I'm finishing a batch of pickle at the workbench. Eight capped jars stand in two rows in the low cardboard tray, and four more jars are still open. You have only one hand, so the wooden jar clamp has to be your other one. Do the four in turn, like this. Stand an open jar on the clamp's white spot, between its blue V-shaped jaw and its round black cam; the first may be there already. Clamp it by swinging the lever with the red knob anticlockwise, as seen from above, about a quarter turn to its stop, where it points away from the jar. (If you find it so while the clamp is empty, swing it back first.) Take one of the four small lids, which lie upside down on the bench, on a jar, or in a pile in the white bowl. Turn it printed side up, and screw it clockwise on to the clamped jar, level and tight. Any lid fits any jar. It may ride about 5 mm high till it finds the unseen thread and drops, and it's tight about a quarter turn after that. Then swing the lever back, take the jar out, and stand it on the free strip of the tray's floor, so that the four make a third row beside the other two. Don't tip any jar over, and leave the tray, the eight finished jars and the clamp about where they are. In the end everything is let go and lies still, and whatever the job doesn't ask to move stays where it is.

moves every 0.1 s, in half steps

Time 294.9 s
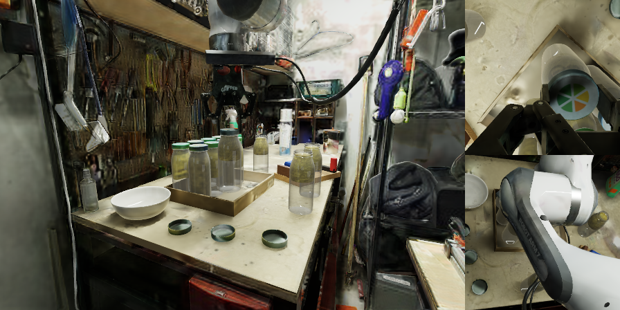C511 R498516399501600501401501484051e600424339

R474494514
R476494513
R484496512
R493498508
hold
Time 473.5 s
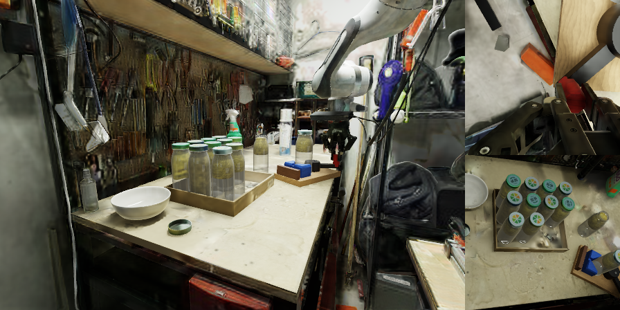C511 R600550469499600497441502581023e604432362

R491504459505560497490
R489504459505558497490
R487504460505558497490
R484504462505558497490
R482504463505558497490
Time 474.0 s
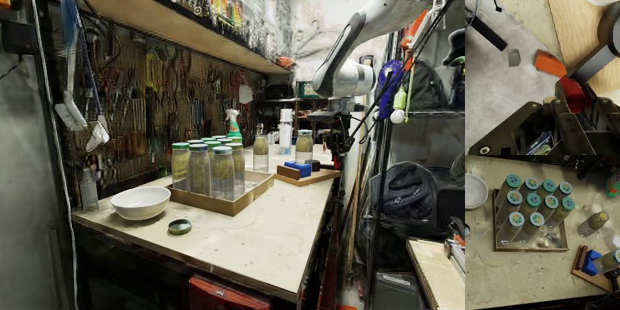C511 R598550462500600497477502597023e604429357

R478504464506558499490
R477504466506558499490
R475504468506558499490
R473504471506558499490
R472504473506556499490
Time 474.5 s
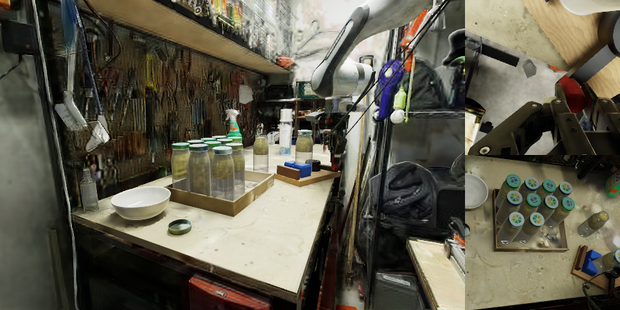C511 R593550457500600497513503599023e605427354

R470504474506556499490
R478504482506540499490
R487506486506524499490
R487504486504516501530
R487504486505514503530
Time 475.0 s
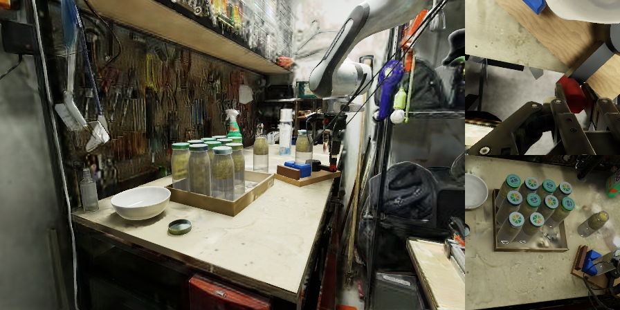C511 R591550456501600498529501596027e605427352

R496504491505498503530
R506502501505480503523
R511468506505478503514
R512436510505484503506
R510438508505490503500
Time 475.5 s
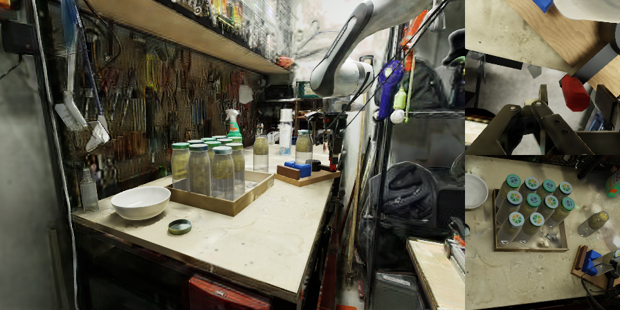C511 R591548455501600500524500597054e607426351

R505450503503494504500
R504468499
R504484499
R504492499
R504496499
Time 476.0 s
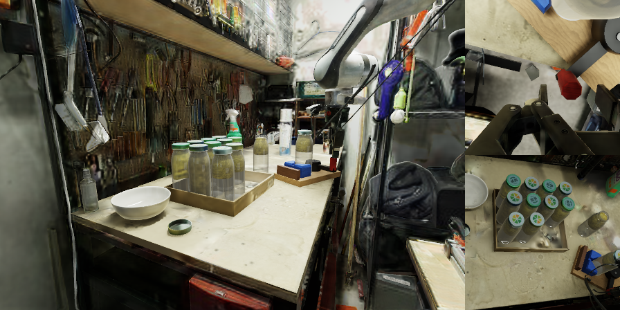C511 R592543455499600500522500598054e611424349

R504496499
R502496502
R502496502
R500496502
R500496502
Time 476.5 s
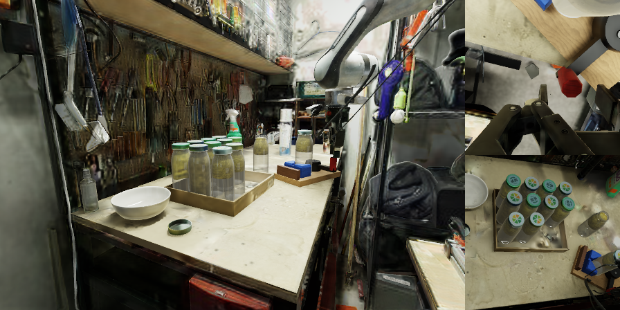C511 R592543455500600500522500598054e611424349

R498496502
hold
hold
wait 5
R495476505500494500500
R490452510500486500500
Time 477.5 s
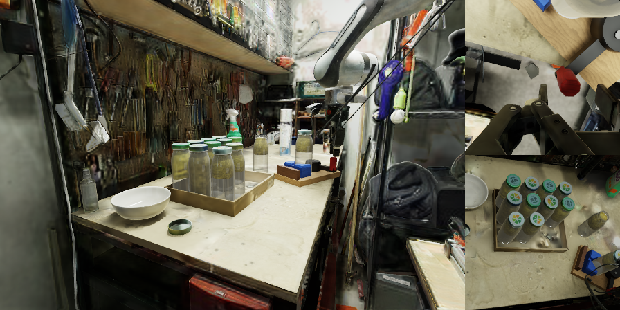C511 R592541456500600500521500598054e611424349

R473432526500474500500
R459422539500462502500
R454432544500458502500
R455448546500460500500
R451460547498458500534
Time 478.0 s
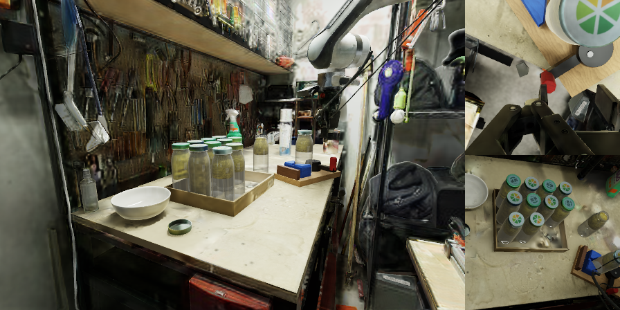C511 R585527461500600501502499600055e611424349

R443468551498454498534
R436472544498452498531
R430474537498450498522
R434482518498456500514
R442488506498462500505
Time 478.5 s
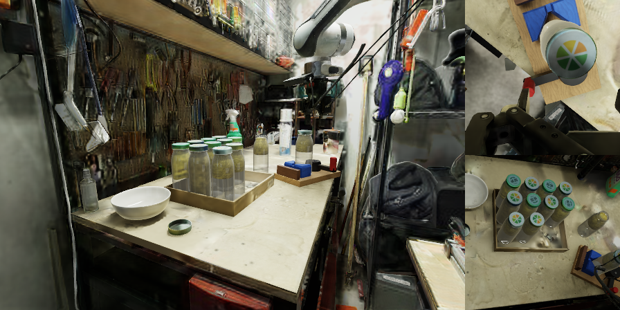C511 R575518466501600501475499597087e606426351

R449500492498466500500
R454506485498468500500
R460510484498472500500
R471520488498478500500
R484526493498484500500
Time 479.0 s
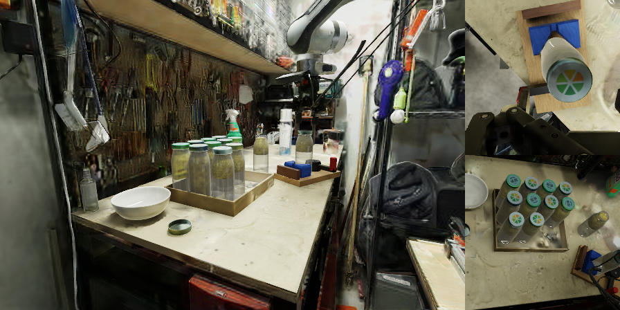C511 R568517464500600501463500593087e605426350

R491532496498488500500
R495538497498492500500
R495542497498492500500
R494546499500492500500
R492546502500492502500
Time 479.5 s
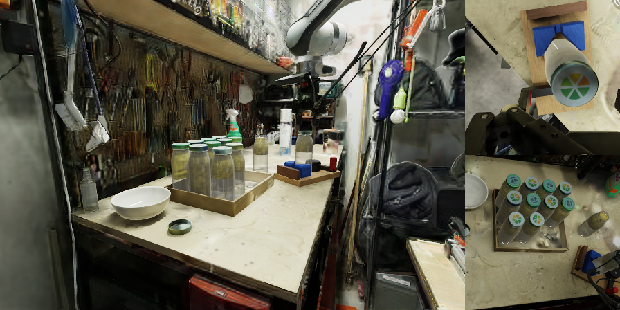C511 R568519462501600499460501592087e604426351

R491542504500494502500
R489536508503494504500
R490532510503494504500
R490530510503494504500
R490528510503494504500
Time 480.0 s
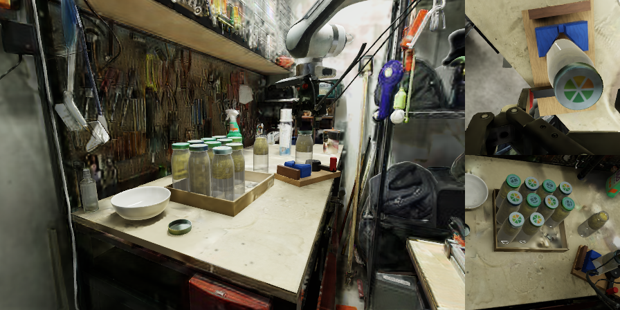C511 R569520462502600499460502592087e604426351

R490528510503494504500
R489526508503496504500
R493520506
R496510503
hold
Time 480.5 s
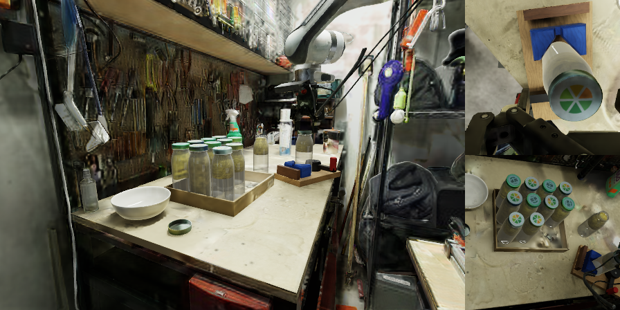C511 R567524463501600500458500591087e602427352

R498494500
R498494498
R498494498
R498494498
R498494498
R500494498
R500494498
R500494498
hold
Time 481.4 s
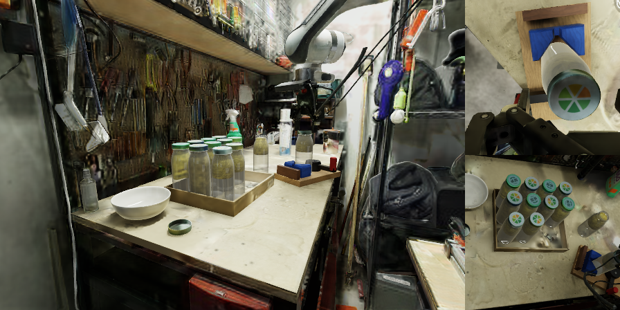C511 R567524463500600500458500591087e603427352

hold
hold
hold
hold
R502502498500500500460
R502502498500500500460
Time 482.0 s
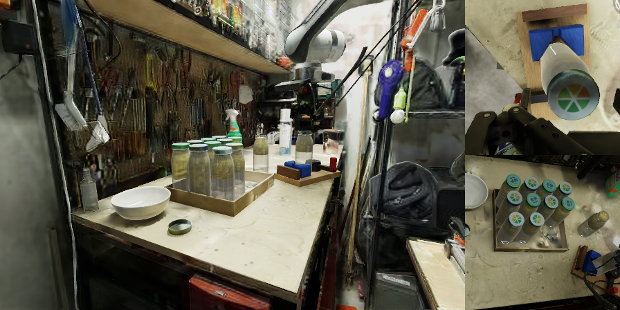C511 R567523463500600500458500591080e603427351

R502502498500500500460
R502502498500500500460
R502502498500500500460
R502502498500500500460
R502502498500500500460
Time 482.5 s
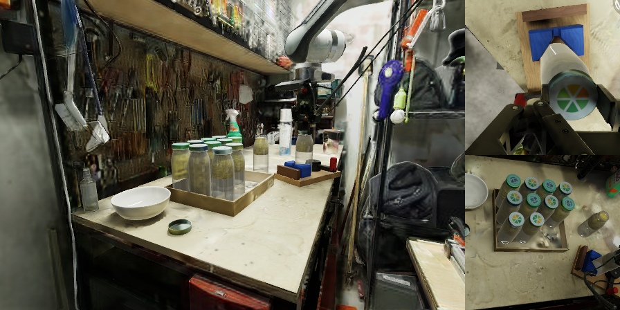C511 R567523463500600500458500591051e603427351

R502502498500500500460
R502502498500500500460
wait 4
R502454500500494498490
R502406500500488498490
R499364496500482498490
R495332497498478500490
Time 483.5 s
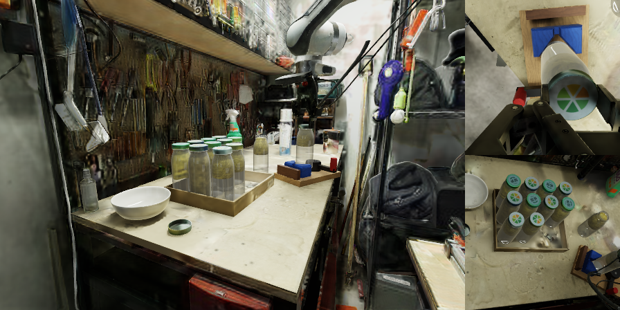C511 R567515463500600500454500589051e606426350

R488344484498474500490
R484372475500470498490
R475418458501462496490
R464452446501458496490
R459478443501458496490
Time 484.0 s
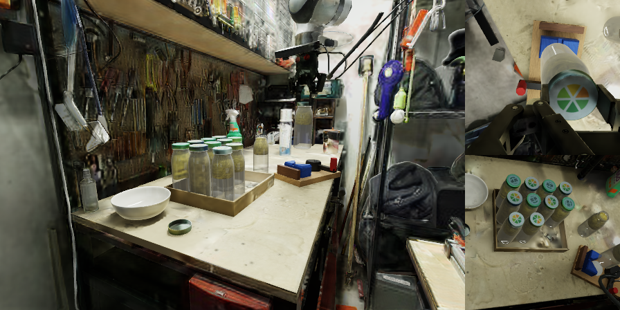C511 R563498456499600500437499577051e612423346

R461494443499460496490
R453504442500456498490
R445508444502452498490
R457502462504462499490
R447502470506462501490
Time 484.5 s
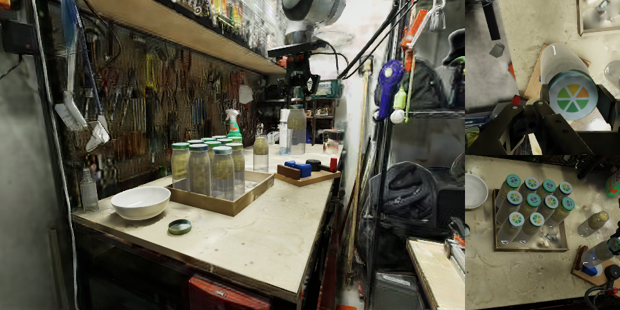C511 R553501444500600498419502559051e614422343

R440504476506458501490
R450500486504466501490
R440504486504462501490
R430506488504458501490
R440506496506466501490
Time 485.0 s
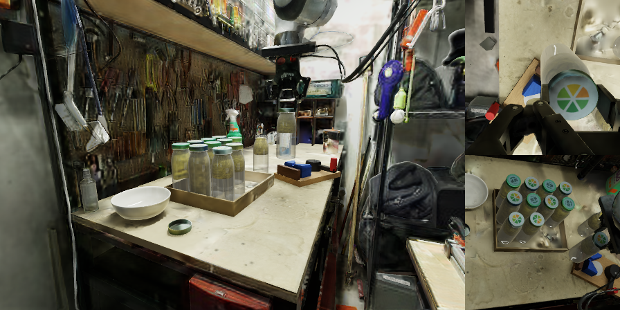C511 R544503438500600498408501540051e613421342

R428510497504464501490
R418514497504460501490
R429512503502466502490
R419512503502464502490
R411512504502462502490
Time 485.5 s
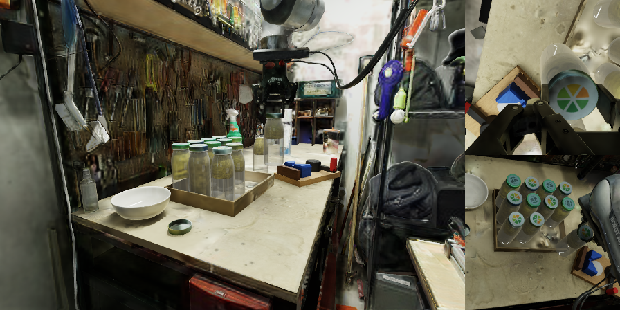C511 R533507433501600498402501517051e609422342

R420506509504468501490
R420508511504468501490
R427508511502470502490
R431508512502472502490
R438508515502476502490
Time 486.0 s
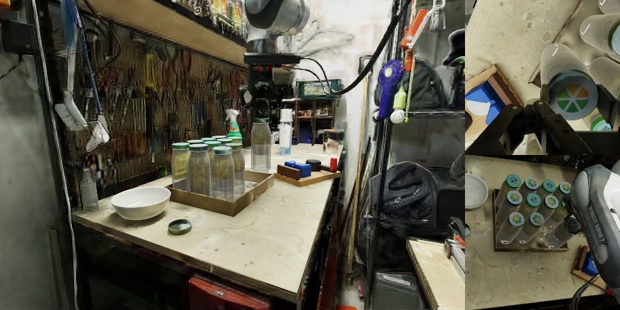C511 R522511429501600499400501495051e602424342

R447504519502482502490
R455506520502486502490
R462506522502488502490
R466508522502490502490
R468508521502490502490
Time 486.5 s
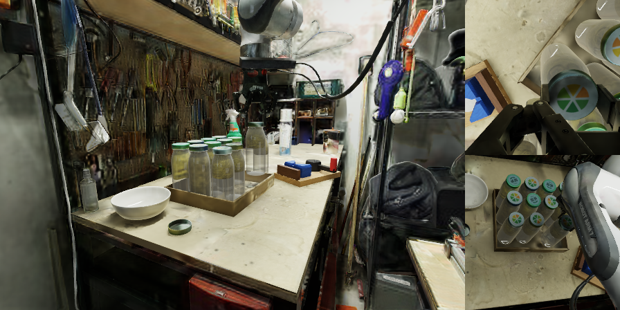C511 R518514429501600499401501487051e599426343

R467510519502492502490
R465510520503492504490
R467506519503494504490
R472502520
R477498519
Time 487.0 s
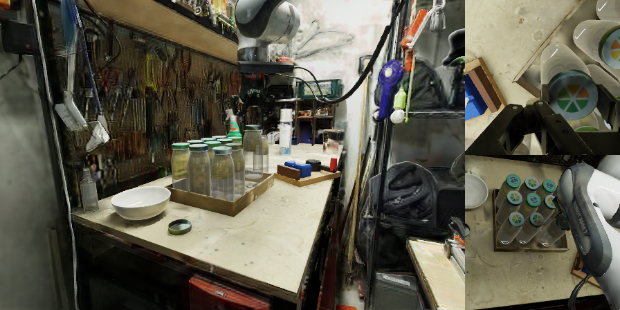C511 R516516429501600499401501484051e597426343

R479496519
R479494519
R481494518
R487496517
R495500513
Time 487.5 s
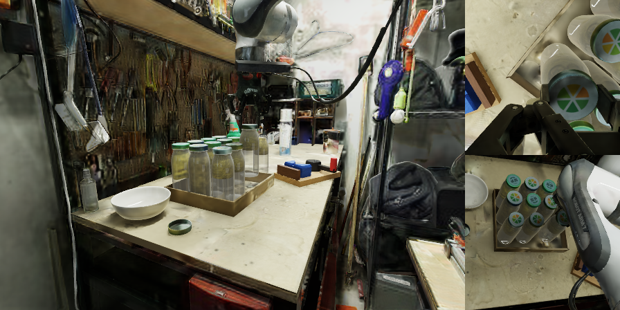C511 R513515430499600500401500483051e596427344

R500502508
R503500504
R504498499
R503496495
R505498495
R505498493
R505498493
R505498493
R505498493
R505498493
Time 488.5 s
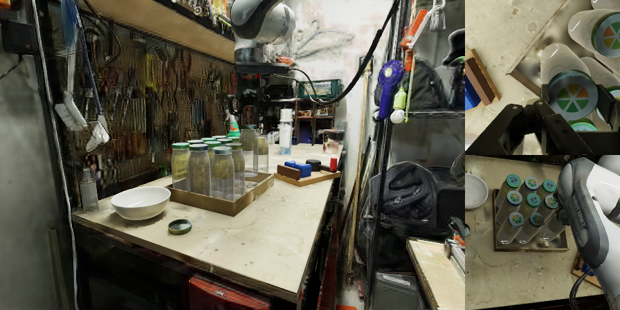C511 R513516432500600501401500483051e595428344

R503498495
R503498495
R501498496
R501498496
R502498498
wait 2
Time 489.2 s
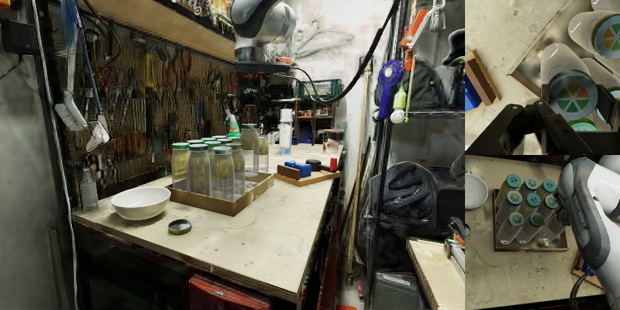C511 R513515431500600500401500483051e595428344

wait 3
R497524495
R492540493
R490552492
R488544501
R483542508
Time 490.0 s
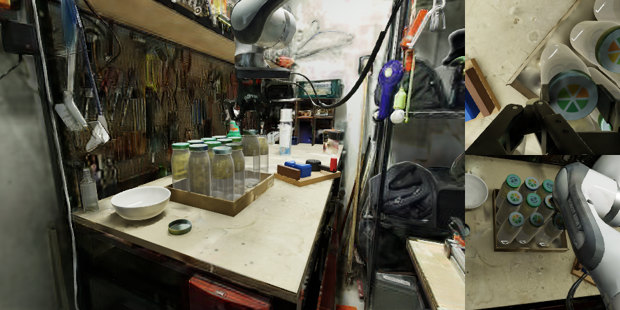C511 R514520428501600498402501483051e595428344

R482538510
R480536510
R480536510
R480534510
R480532510
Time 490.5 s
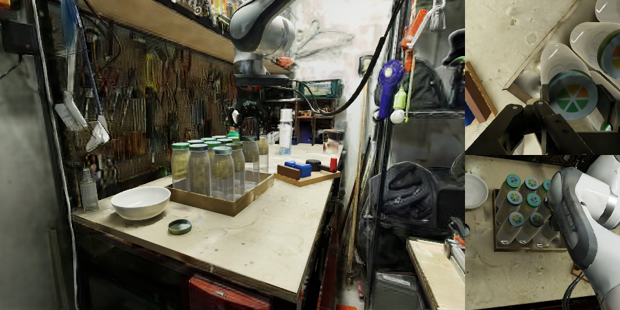C511 R513525428501600498401501483051e593428344

R480532512
R482530512
R482524512
R484518512
R484514512
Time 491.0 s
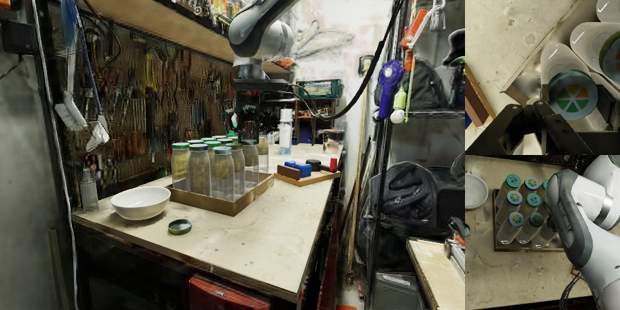C511 R513527428501600498401501483051e592429344

R484512512
R484512512
R484512512
R488512511
R491510508
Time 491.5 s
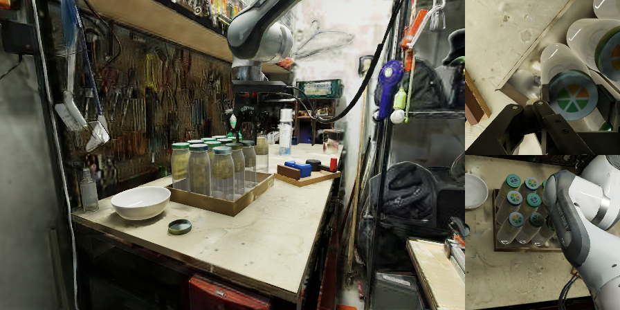C511 R511528428500600500402500483051e591429344

R497506507
R501504504
R499504504
R499504504
R501504504
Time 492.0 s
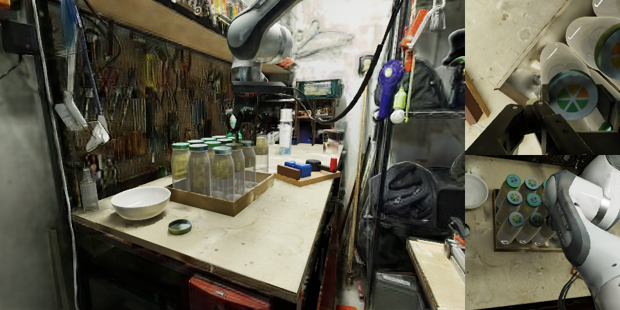C511 R511528429500600500401500483051e591429345

R500504502
R500504502
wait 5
R500502502500500498514
R500502502500500498513
R500502502500500498513
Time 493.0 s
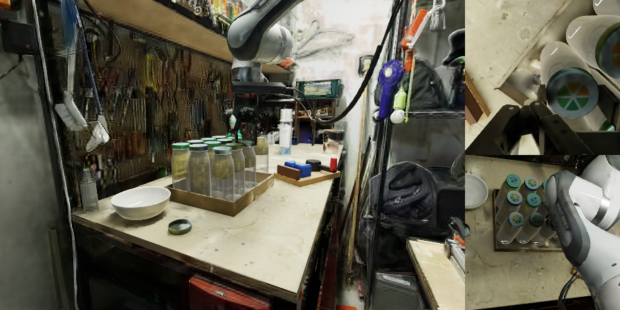C511 R511529429500600500401500483060e591430345

R500498500500500498508
R500468502
R501436504
R512432528498498500500
R528438547498496498500
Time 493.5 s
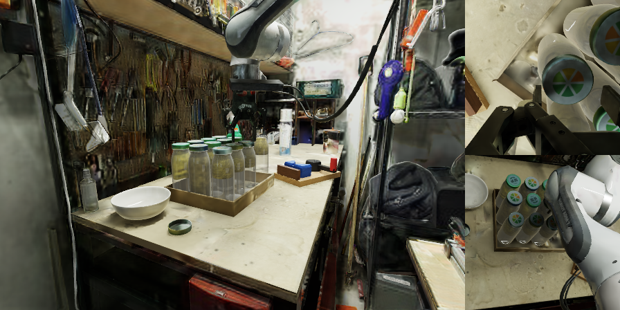C511 R510525433499600502401499483064e590430346

R543454567495492497500
R547470578495490497500
R544482581495490497500
R538488582495490497523
R534490583495488495523
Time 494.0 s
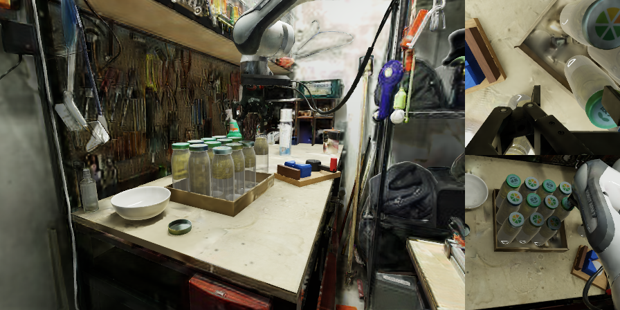C511 R518521448498600502402499481071e589433352

R531488581495488495521
R532486583495488495512
R530484584495488497500
R530484584495488497500
R530486584495488497500
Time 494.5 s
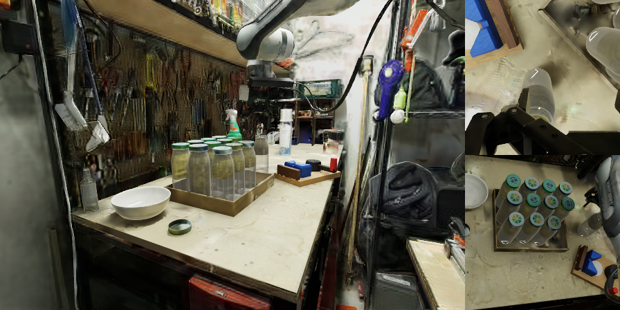C511 R523521464499600502403499477087e586439360

R530490584495488497500
R524492575495488497500
R517504562495490497500
R510512547495490497500
R504512530495490497500
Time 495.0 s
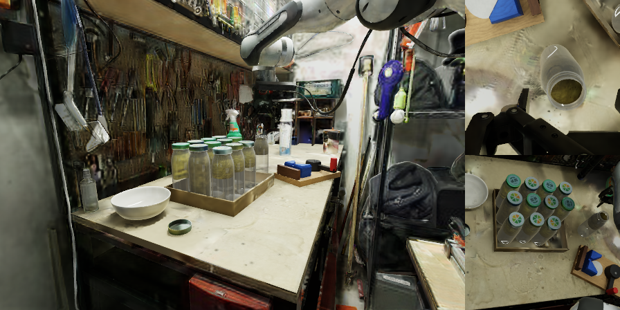C511 R530523479500600501404500474087e584449370

R499514513496492499500
R496512501496494499500
R494510493496494499500
R494506493496494501500
R496504493498494500500
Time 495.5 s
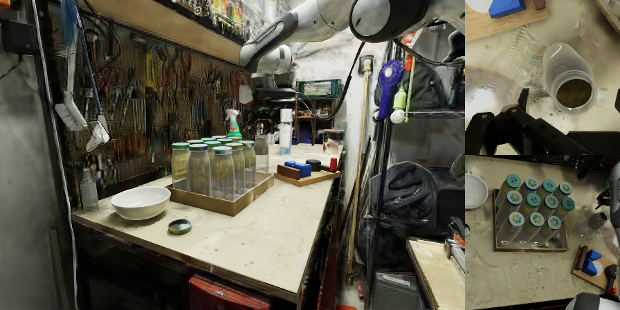C511 R530528481501600500404501473087e583452373

R497504495498494502500
R497504496498494502500
R497506496
R497502496
R497496495
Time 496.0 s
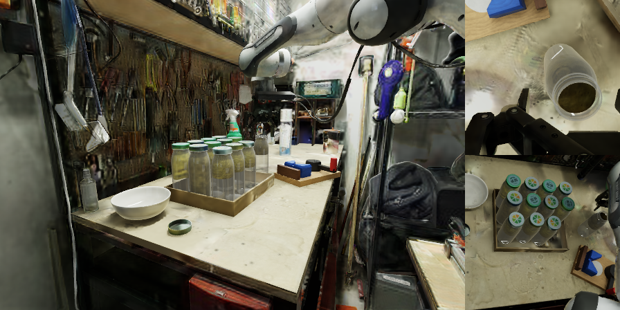C511 R530531481501600500404501472087e582454374

R497492495
R497488495
R497488495
R497488495
R497488495
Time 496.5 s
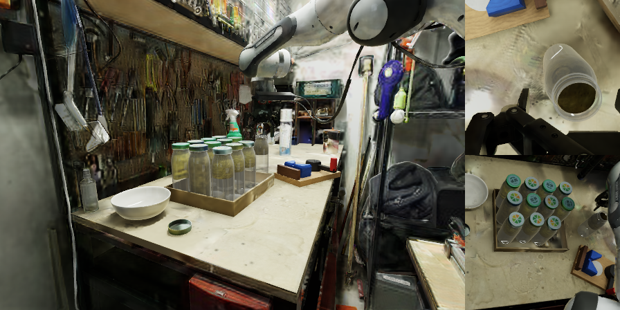C511 R530531481501600500404501471087e582454374

R499488494
R499488494
R501490494
R501496494
R503500493
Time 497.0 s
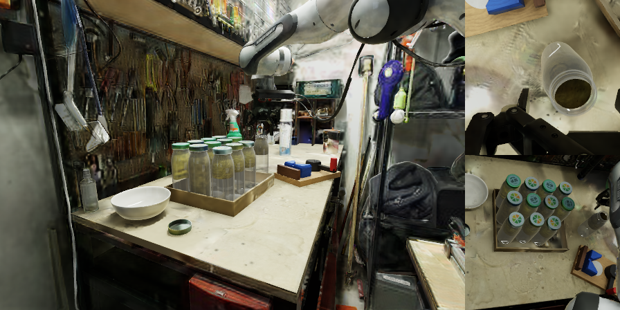C511 R529529481500600500405500470087e582453373

R503504493
R503504493
R503504495
R503502495
R504500497
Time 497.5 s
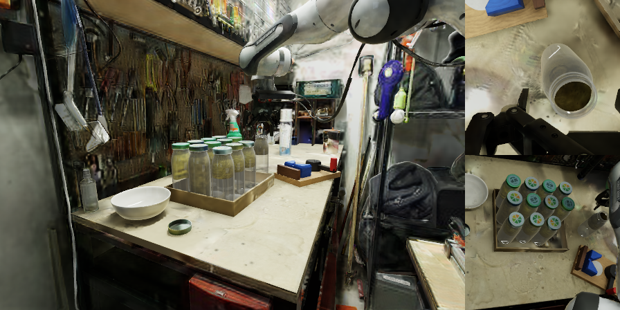C511 R529530481500600500405500470087e582453373

R504498497
R502498498
hold
hold
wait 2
R500500498500500498460
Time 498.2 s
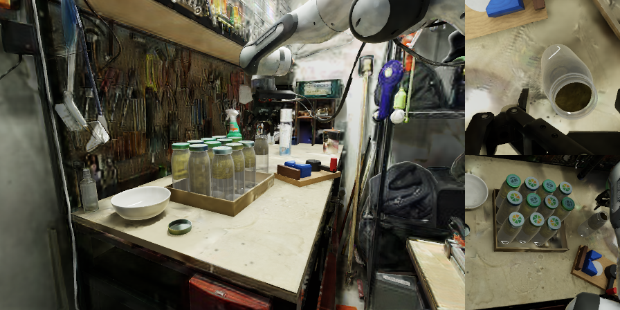C511 R529530481500600499405499470086e583453373

R500500500500500498460
R500500500500500498460
R500500500500500498460
R500500502502500500460
R500500502502500500460
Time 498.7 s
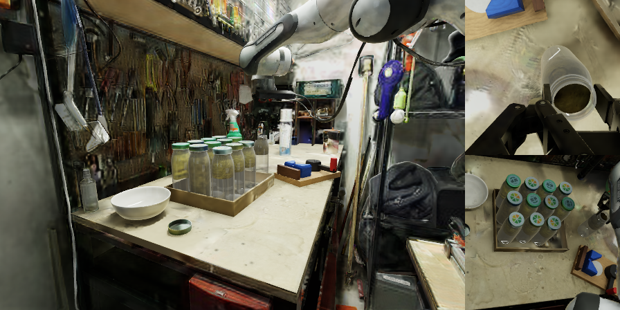C511 R529530480500600499405499470047e583453373

R500500502502500500460
R500500502502500500460
R500500502502500500460
R500500502502500500460
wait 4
R500456502
R501414504502496500490
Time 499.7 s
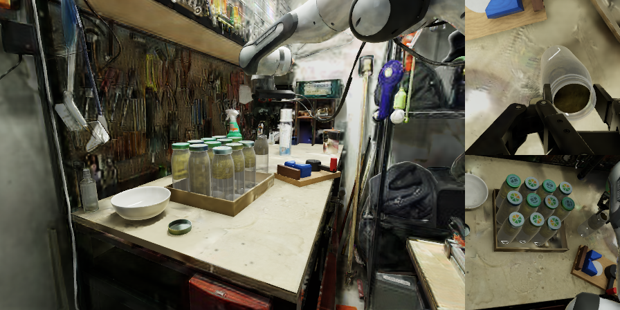C511 R529529480500600500405500470046e583452373

R506380501502494500490
R512358498500492498490
R527372492498490498490
R539396490498490498490
R560432483497488496490
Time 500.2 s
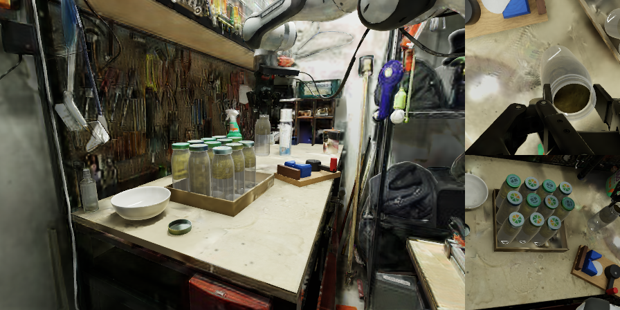C511 R531510479499600501406499466046e586448371

R575456476497486496490
R586478463497486496490
R594488454498484498490
R588492451498486500490
R585494447498486502490
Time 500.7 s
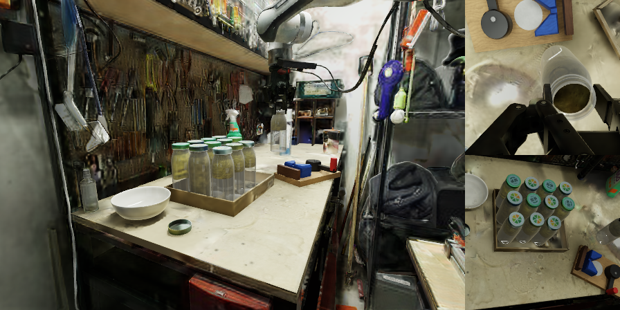C511 R547505474502600499409501458046e593438364

R587494447501484504490
R584494452501484504490
R562492463503488504490
R553494469503490504490
R544494476503492504490
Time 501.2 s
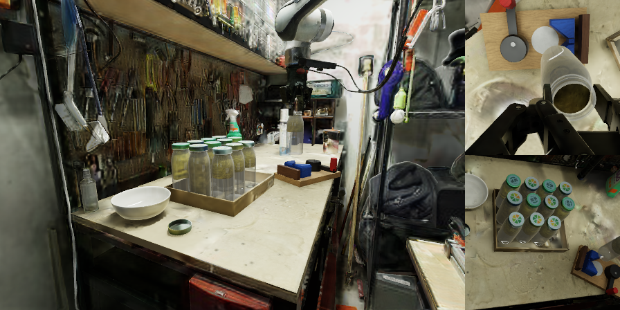C511 R560507467501600498412500452046e602429356

R541496481505492503490
R540494487505492503490
R535490493505494503490
R526486497505496503490
R519488502505496503490
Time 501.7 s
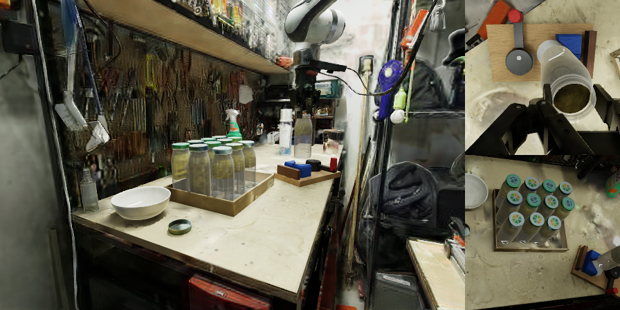C511 R566509462501600497414499448046e607426352

R513492505506498501490
R512494510506498501490
R512496510506498501490
R513494512
R511488514
